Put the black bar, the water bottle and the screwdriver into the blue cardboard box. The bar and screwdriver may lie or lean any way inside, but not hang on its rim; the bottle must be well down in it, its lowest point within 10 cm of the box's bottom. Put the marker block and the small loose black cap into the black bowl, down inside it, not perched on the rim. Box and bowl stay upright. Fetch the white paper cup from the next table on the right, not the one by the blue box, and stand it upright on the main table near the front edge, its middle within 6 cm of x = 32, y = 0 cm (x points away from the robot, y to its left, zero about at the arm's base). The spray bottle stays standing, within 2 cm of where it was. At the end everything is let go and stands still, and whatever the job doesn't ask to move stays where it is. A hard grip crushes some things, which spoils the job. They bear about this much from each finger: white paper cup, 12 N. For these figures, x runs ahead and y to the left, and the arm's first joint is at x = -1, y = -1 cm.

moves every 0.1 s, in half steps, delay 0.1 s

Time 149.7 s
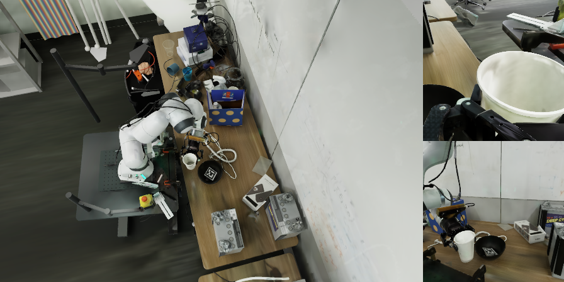C563 R462960444479535409402496521084e456828460

R495576497505498496500
R501568503505500496500
R502558508506500494500
R502552513506500494500
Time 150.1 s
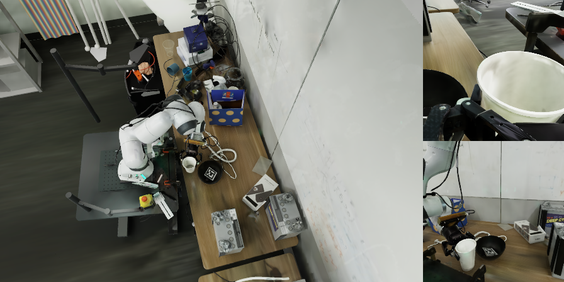C563 R461969441481535408402495519084e459834462

R501544514506500494500
R501540514506500494500
R499536513504500493500
R499536513504500493500
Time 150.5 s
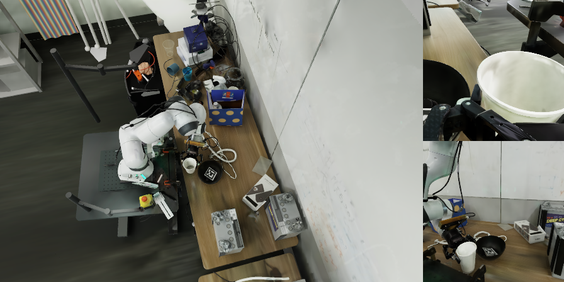C563 R462973442480535408402495519084e461838463

R498536515506500494500
R498536515506500494500
R499532513506500494500
R497526512506500494500
